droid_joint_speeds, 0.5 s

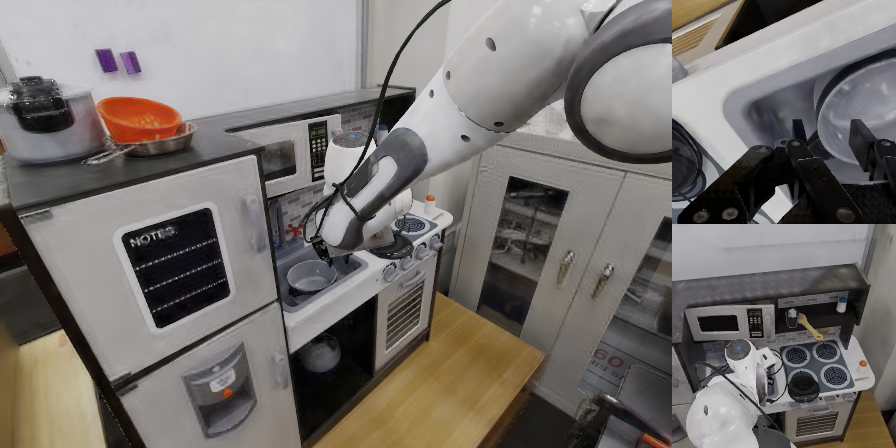R joints 17 46 -18 -96 8 156 21, 748 -4 101, 28 -12 -95, 40 92 0, 38. Camera 228 446 586, 66 -57 -49, -67 -74 -3

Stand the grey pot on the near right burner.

[-0.06, 0.26, 0.03, 0.21, 0.03, 0.05, 0.00, 0.75]
